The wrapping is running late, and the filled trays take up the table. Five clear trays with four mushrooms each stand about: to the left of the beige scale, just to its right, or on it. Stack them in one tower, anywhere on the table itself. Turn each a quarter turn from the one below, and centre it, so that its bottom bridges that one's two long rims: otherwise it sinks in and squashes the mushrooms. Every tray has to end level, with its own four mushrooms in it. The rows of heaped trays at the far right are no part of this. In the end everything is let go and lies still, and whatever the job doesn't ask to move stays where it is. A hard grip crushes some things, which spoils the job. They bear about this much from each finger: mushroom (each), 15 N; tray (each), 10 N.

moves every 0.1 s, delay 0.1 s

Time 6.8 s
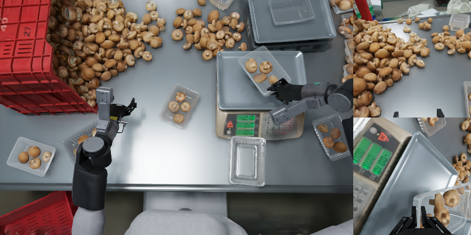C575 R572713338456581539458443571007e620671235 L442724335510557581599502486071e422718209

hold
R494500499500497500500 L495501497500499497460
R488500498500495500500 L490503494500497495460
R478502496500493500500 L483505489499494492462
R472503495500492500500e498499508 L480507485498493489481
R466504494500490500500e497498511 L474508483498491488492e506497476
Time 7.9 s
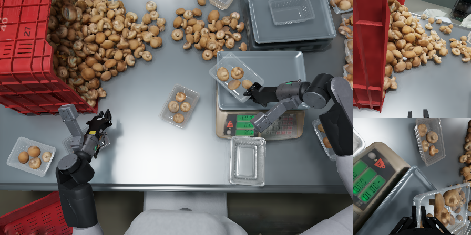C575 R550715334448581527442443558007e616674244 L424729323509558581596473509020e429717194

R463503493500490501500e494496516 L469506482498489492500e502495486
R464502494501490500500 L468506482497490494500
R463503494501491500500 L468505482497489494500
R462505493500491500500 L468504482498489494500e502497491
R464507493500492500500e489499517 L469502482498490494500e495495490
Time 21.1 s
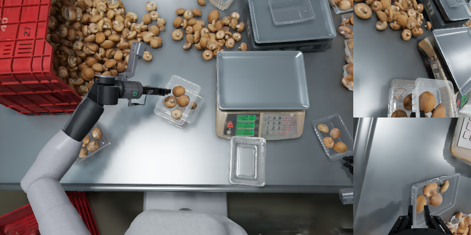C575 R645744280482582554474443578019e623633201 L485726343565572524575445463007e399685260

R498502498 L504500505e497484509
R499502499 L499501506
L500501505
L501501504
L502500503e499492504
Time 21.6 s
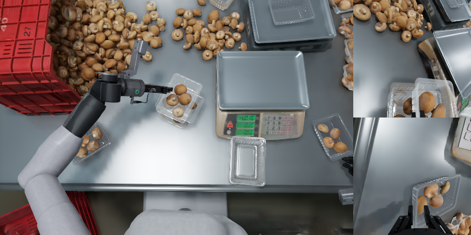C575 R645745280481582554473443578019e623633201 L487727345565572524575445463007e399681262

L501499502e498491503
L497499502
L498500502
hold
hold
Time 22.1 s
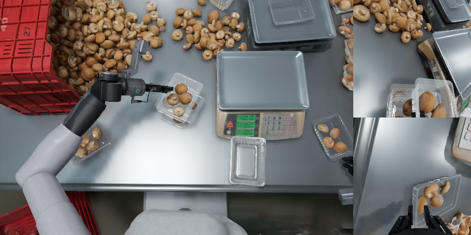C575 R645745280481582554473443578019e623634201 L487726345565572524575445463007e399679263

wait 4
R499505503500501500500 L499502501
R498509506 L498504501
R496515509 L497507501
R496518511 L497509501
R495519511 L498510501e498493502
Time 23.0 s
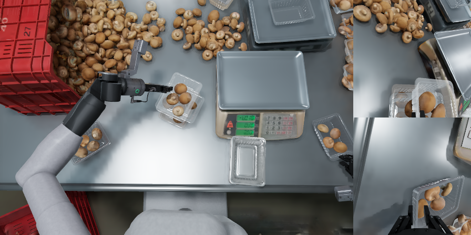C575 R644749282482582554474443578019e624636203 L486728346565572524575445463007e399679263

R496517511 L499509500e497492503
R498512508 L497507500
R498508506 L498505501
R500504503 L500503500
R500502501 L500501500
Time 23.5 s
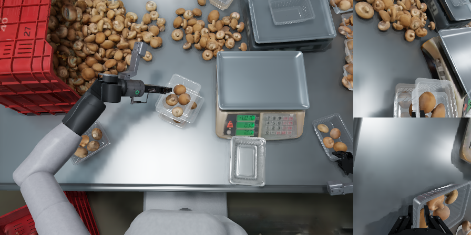C575 R643755286481582554474443578019e625641208 L486731346565572524575445463007e398678264

R501500500500501499488 L501501499500500500512
R500500500500501499488 L501501499500500500512
R500499500500500500493 L501501499500500500508
R502499500
R502499501
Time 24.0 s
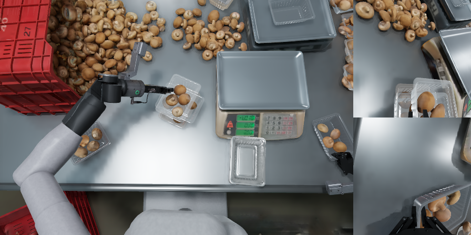C575 R643756286482582554474443578007e625641208 L486732346565572524575445463018e398678263

hold
hold
R500495500 L498496501
R500490500 L496492502
R501481501 L491485505
R501475502 L487480507e493483503
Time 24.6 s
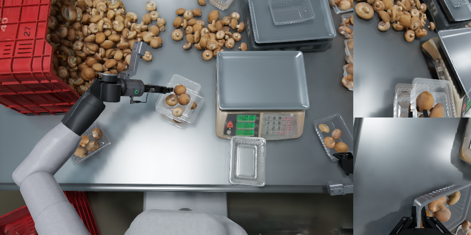C575 R642754286482583553474444579007e625640206 L485730346565572524575444463018e398677264

R501470503 L486478508e493480503
R501469502 L485479508
R501474502 L488483506
R501480502 L491487505
R500489502 L495493503
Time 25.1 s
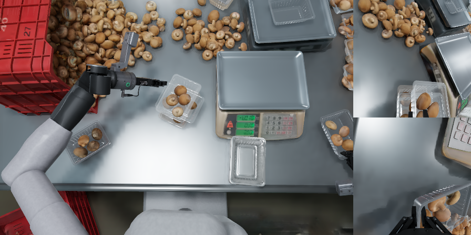C575 R643741286482583553474444579007e623634201 L480721349565572524575445463018e395671264

R501495502 L497497502e499493501
L497499501e499494501
L497499502
L498500501
hold
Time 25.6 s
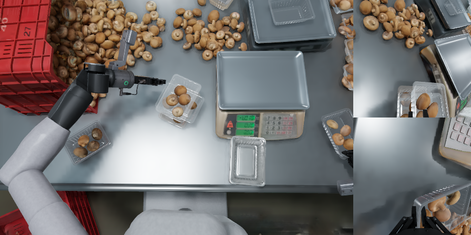C575 R643740286482583554474444578007e622633200 L479720349565572524575445463018e394669264

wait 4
R501495503 L496501496502501503500
R502490507 L492502492504501506500
R503482513 L487504484507502509500
R502478517500499500500 L484505479509503512500
R499475521 L481507474509505514500
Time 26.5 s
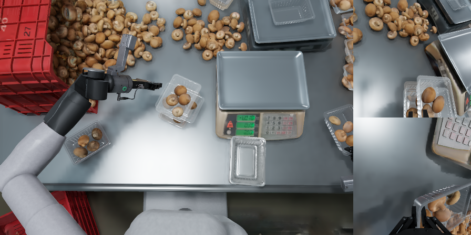C575 R643734290482583553474444579007e622633200 L474721346558576529579456458018e390667260

R495474523501498499500 L479507473509507514500
R487476523501496500500 L477507473508509514500e482485479
R482477523501496500500 L476507473507511513500e484484480
R477481522500496500500 L475504476508513512500
R474482522501496500500 L474504477507513512500
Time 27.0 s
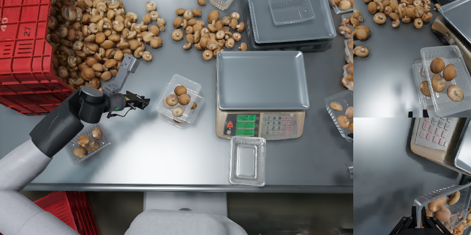C575 R639722300481583552470444578007e622633200 L462724333543584535579485440018e382662250

R471485520501495501500 L473504478506513511500
R469488517500494501500 L473504480506514510500
R467491515500494500500 L471504482506515510500
R465491514501494500500 L471504482505515509500
R464493512501494501500 L470503484505515508500
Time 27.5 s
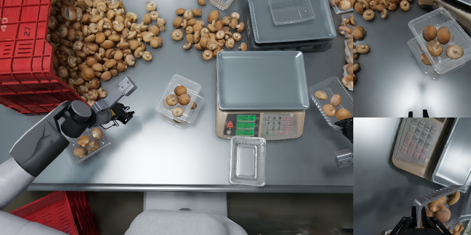C575 R625716308476583550464444575007e623635202 L448726323535587535560508420018e376656237

R464494511500494501500 L470503485506515508500
R463496509500493500500 L469504487506515508500
R462496509501492500500 L469504487505516507500
R463498507500492500500 L468504488505516506500
R463498507500493500500 L466505489506515506500
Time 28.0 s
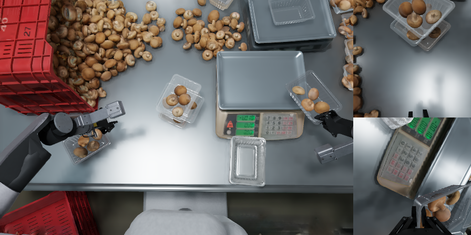C575 R608713312471583547456444570007e624637205 L433728316533588534531524408018e372651224

R462498507500493501500 L465506489506515506500
R462498507500492501500 L465507488506516506500
R462499506500492500500 L465508488506516506500
R462499506501492500500 L466509487505515505500
R462499505501492501500 L466509487505515504500
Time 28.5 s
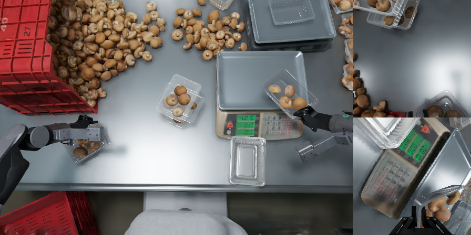C575 R590712315465583543447445564007e625642210 L416730311534587535497538407018e372648213

R462500505500492501500 L466509487506516505500
R462500505500492500500 L466510487507516505500
R461500505500492500500 L467510486506515504500
R461500505500493501500 L467511486506515503500
R461500505501493501500 L469511486507516503500
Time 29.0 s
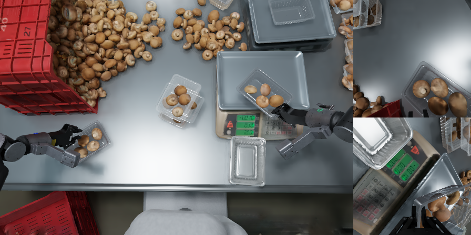C575 R572712317460584537439445558007e626650218 L400735304538586534466547419018e372647207

R462500504501492500500 L471511485506514503500
R462500504500492500500 L474510486505513502500
R461500505500493501500 L478509488505511502500
R460500505500493501500 L482509490504510501500
R461500503500493501500e490525525 L487507492503509501500
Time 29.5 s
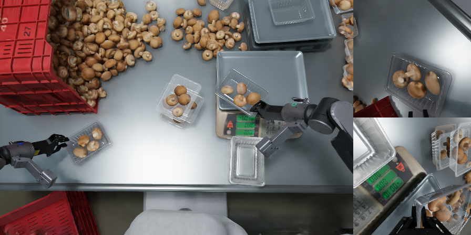C575 R554713319456584532433445550007e624659229 L387740297542584533444553436018e372647207

R461501503500494501500e489525525 L489506494503507501500
R461503502500494501500 L493504496503506500500
R461503502500494501500 L493504496503505500500
R461502503500495501500 L495503497502504500500
R461502503500495500500 L496503497501504500500
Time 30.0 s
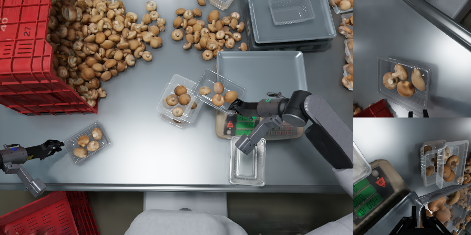C575 R536714321453584528428445543007e618669242 L381742293545583532436555447018e372647208

R462503502500495500500 L497502498502504500500
R464503502500496501500e486503524 L497502498502503500500
R468503502e488499521 L497503498502503500500
R472502503500498500500 L497503498502503500500
R475502502 L498503499
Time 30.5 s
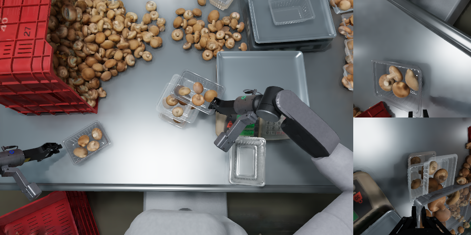C575 R520715323451583525426445539007e611672253 L379744292546583532432556453018e372648209

R478503501500498500500 L499502499500502500500
R482503500e493494512
R485502500e495491511
R489501501 L502500501
R489501500 L502500501
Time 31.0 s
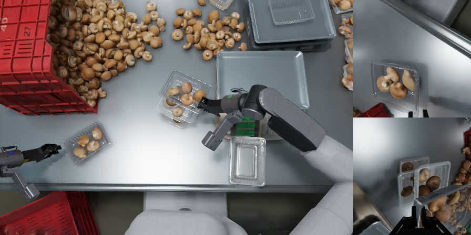C575 R511716323451583525426445538007e607672259 L378744291547583531431556455018e372648210

R490502500 Le500496504
R491502500e497493507 Le500496503
R491503500e498491507 L500502498
R493502501500499499500
R493502500 L500499502
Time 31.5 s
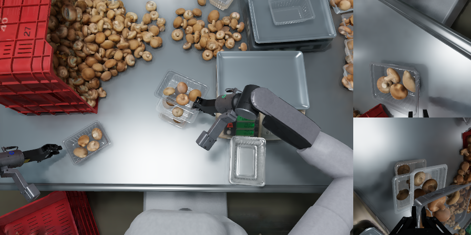C575 R507716324451583525426445538007e605670262 L379744291547583531431556454018e372647210

R493503499
R495503499
R496503499e500493502
R497503499e501493502
hold
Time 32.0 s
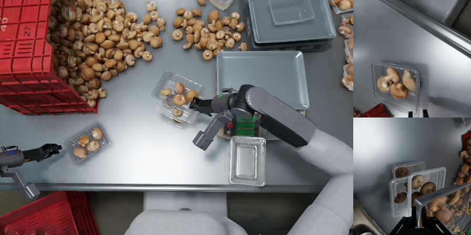C575 R505717324451584524425445538007e604669263 L379744291547583531431556455018e372647211

hold
hold
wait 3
R500501501501500501500 L503503500
R501503501 L505507499
R501506499 L509512498
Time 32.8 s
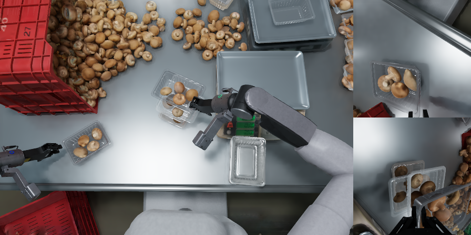C575 R505718324450583525426444537007e604669263 L379745292547582532431557455018e372647211

R500506499501499501500 L511515499499500499500
R501507499 L511516501
R501508499 L510517502
R500507499 L508515502
R500506500 L507514501
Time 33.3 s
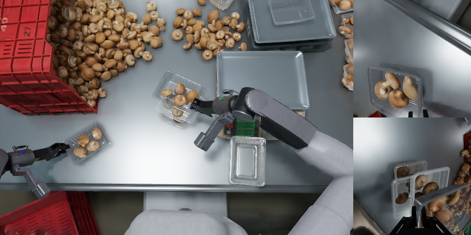C575 R506721324450583525426444536007e605669262 L384752293548582532432557455018e372649214

R499505500 L504510501
R499504499 L503507500
R499502499 L501504500
L500503499
R499500499500500501513 L499502499499500500489
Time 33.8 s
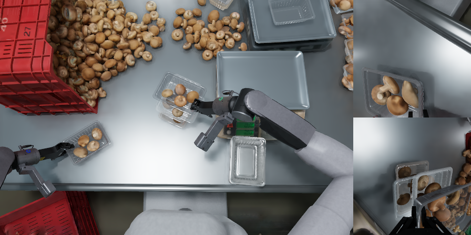C575 R506722324450583525426444536007e605670262 L386755294548582532432557455018e372650216

R499500499500500501513 L499501498499500500489
R499501499500500501509 L500500498500500500494
hold
hold
hold
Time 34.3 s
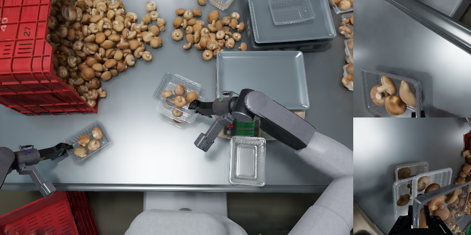C575 R506722324449582525426443536019e605670261 L386755294548582532432557454007e372650216

hold
R502496499 L500495500
R505492498 L500491500
R509485497 L499482502
R511481496 L500475502
R512479496 L500471503
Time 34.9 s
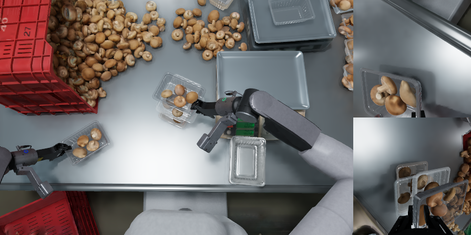C575 R508719323449582525426443537019e607668260 L386751293548582531432557454007e372649214

R513479495e510485492 L500470503
R511483496e508486494 L500475503
R509488498 L499480504
R504495498 L500489503
R501498500 L500495502
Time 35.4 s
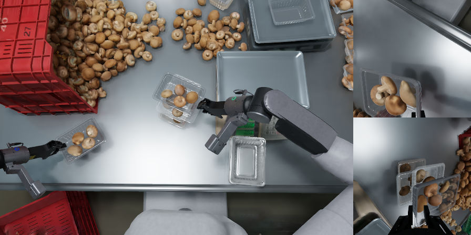C575 R513711321449582525427443536019e611664257 L386740293548582531432557454007e372646208

hold
hold
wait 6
R504497497 L505497500
R509495495 L510494500
R517491492501500499540 L518490502
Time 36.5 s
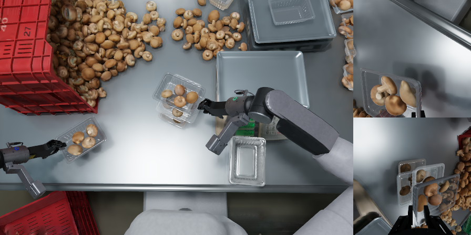C575 R514710320448582525427443536019e612663255 L387738293548582531432557454007e372645207

R521489489500500499540 L523488503
R523487488500500500539 L527485504
R524487488501500500521 L529484506
R522488490501500500509 L530484508
R520489491 L530484508
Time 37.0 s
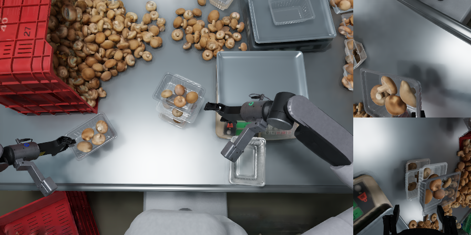C575 R523704314448582524426443536069e618659247 L399731296548582531432557454007e373644204

R516491493 L530484508500500500500
R514493494 L530484508
R511495494 L530484509501499500500
R510496495 L531484510
R508496496 L531483509500500500500
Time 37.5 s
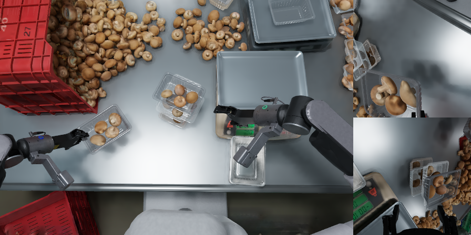C575 R530700310448582525426443536070e621656239 L414723300547582533433557452007e373643205

R507496497 L531483510e499499509
R506497497 L531483511501499500500e499500510
R506497497 L530485508500498500500
R506497497 L531484508500498500500
R505497498e502493494 L531483510501498500500
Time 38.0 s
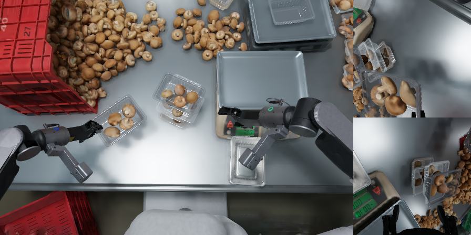C575 R533699309448582525426443536070e623655236 L428715305545583534435556449007e372645209

R504498498e502493495 L532484510501498500500
R504498499 L531484511500497500500
R502499499 L533485511500497499500
L533487511501497499500
L534490511501496500500
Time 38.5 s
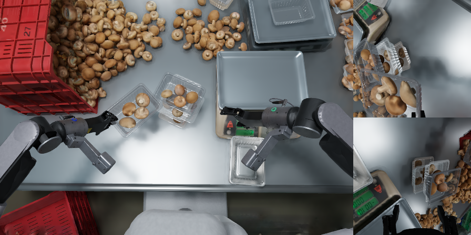C575 R534698308448582525426443535070e623653234 L443708311542583537439556445007e372649218

R501501499 L535492511501495500500
R501501499 L536495510501495500500
L536497510500495500500
L536498510500494499500
L535499510501493499500
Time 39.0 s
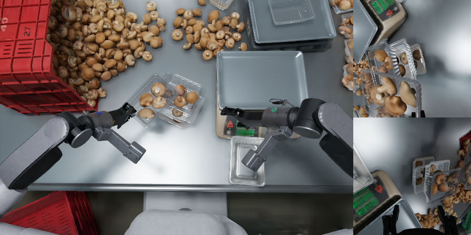C575 R535698308449582525426443536070e623653234 L459705317537583542446556437007e375656233

L532501508500494500500
L531502507500494500500
L526501507500494500500
L522502505500495500500
L517501505500496500500
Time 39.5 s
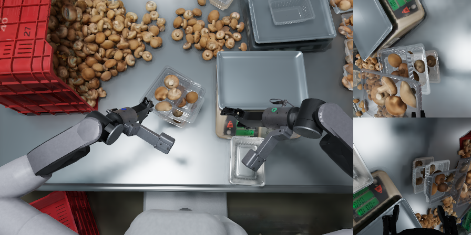C575 R535698308448582525426443536070e623653234 L473705321531583547455556431007e382661249

L515502504500497500500
L512501505500497500500
L511501503500497500500
L509501503500497500500e506491511
L508502502e505488510
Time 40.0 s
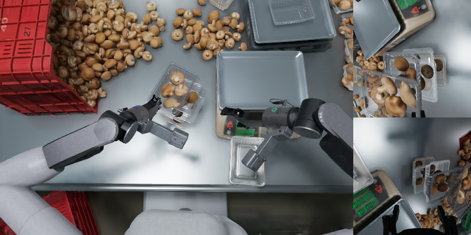C575 R535698308448582525426443536070e623653234 L479706323528583549460556428007e387663257

Re500494500 L505500505501498501500
Re500494500 L506500504501497500500
L507501502
L506501502500498500500
L504501503e504491507
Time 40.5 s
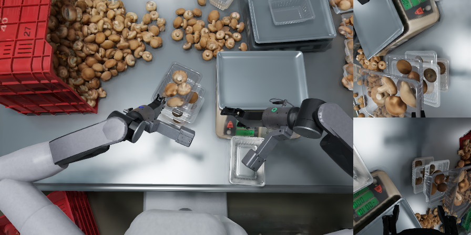C575 R535698308448582525426443536070e623652234 L482706324526583550462556426007e389660261

L504501502e503489506
L501500503
hold
hold
hold
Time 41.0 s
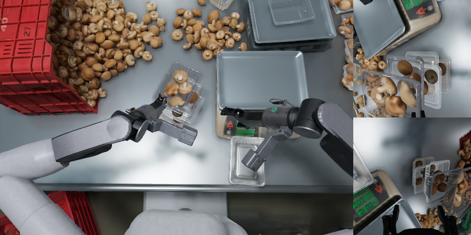C575 R535698308449582525426443536070e623652234 L483707324525583550463556426007e390658263

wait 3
L499503501
L499506501501499500500
L498510499
L499512498
L499511498
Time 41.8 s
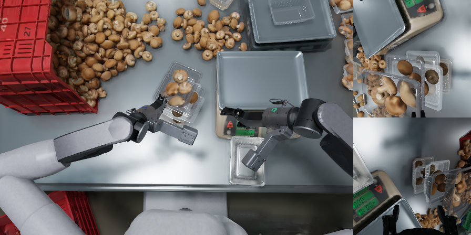C575 R535698308448582525426443536070e623652234 L483709325525582552464557426007e390659263

L499508499
L499505499
L499502500
L499501500500500500512
L499501500500500500512
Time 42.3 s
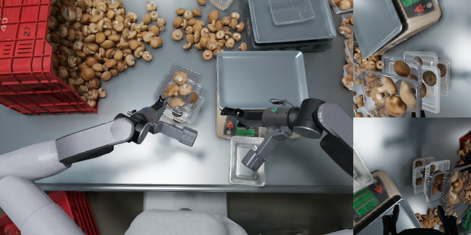C575 R535698308448582525426443536070e623652234 L483711325525582551464557426009e390660262

L499501499500500500508
L499501499
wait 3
L498496497
L497491494
L496483493
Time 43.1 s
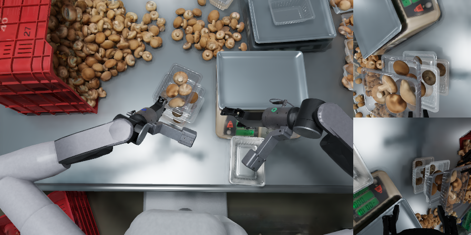C575 R535698308448582525426443536070e623652234 L482711324525582551464557426018e389659262

L496478494
L498474499e498482501
L500473503e501480504
L501474511501499500540
L504477515501499500540
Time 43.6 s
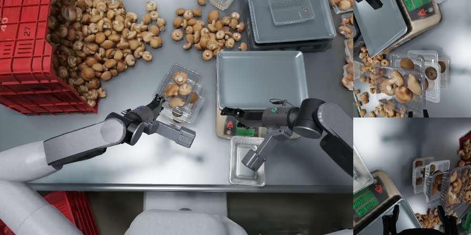C575 R535698308448582525426443536070e623652234 L481700322525582551464557426025e388653261

L506479515501500500539
L506481514500500500520
L505483513500500500508e507481507
L505484513e506479506
L502487512
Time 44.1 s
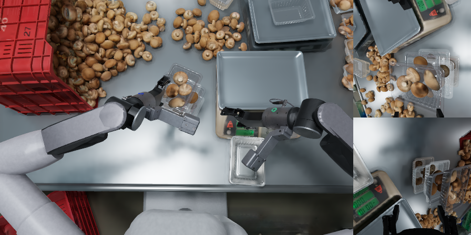C575 R535698308448582525426443536070e623652234 L483691329525582551464557426069e392647265

L503490508
L502496503
L501498501
Le501494500
hold
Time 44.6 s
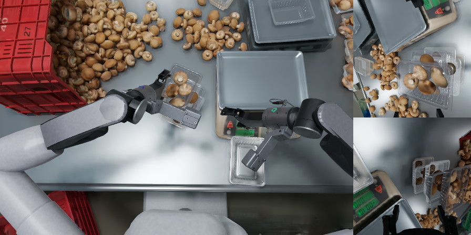C575 R535698308448582525426443536070e623652234 L484688331525582551464557426069e393644266

hold
hold
hold
hold
hold
hold
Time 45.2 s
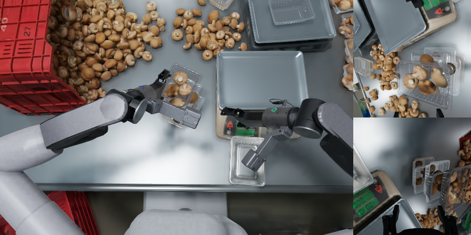C575 R535698308448582525426443536070e623652234 L484688331524582551464557426069e393643266

hold
hold
hold
hold
hold
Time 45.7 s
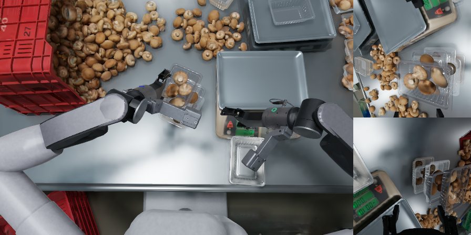C575 R535698308448582525426443536070e623652234 L484688332524582551464557426069e393643266

hold
hold
hold
hold
hold
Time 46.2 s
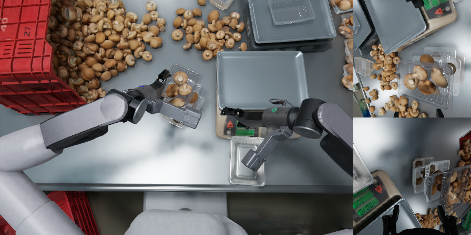C575 R535698308448582525426443536070e623652234 L484688332524582551464557426069e393643266

done
